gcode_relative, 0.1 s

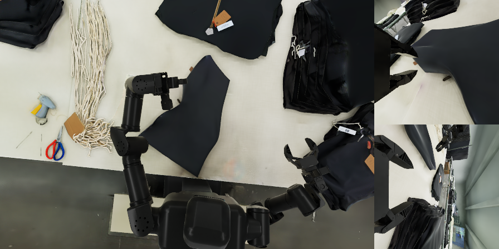R 367 -441 200, 90 36 -26, 38 -92 2, 94. L 633 130 95, 29 -45 -84, -3 88 -48, 41. Camera 371 90 1232, 3 0 -100, 7 -100 1

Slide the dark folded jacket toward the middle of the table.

T2 G91 G1 X1.3 Y-2.9 Z1.2 A0.9 B-0.6 C-1.1 S39.9
